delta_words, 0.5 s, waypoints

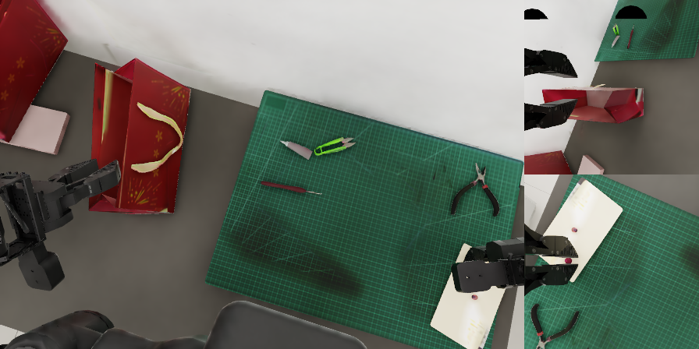R 426 970 33, -2 100 1, -13 -1 99, 11. L -269 780 188, 35 76 55, -93 33 13, 40. Camera 1016, 0 98 22, 100 0 0

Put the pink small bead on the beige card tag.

R right 15 down 5 near 11 tipaway 0 close 11 L right 0 tipaway 0 open 1
